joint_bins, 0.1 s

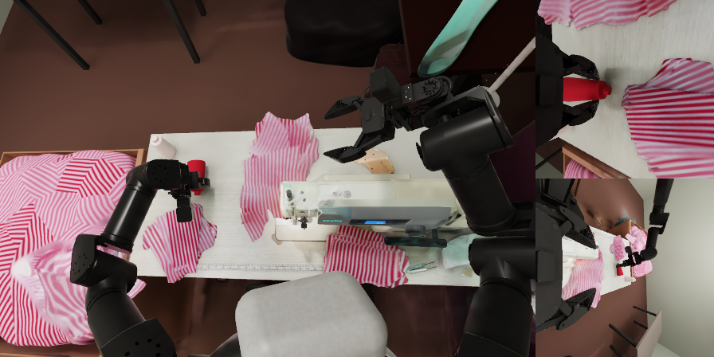R joints -55 -33 28 -105 -15 57 80, 499 -43 396, 4 82 -57, 100 -5 0, 92. L joints -47 49 -48 -68 -82 -61 -43, 505 397 28, 23 13 -96, -12 99 10, 50. Camera 150 -9 1072, 34 13 -93, 3 -99 -13

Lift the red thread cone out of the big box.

128 128 128 128 128 128 128 254 128 129 131 124 136 126 120 20
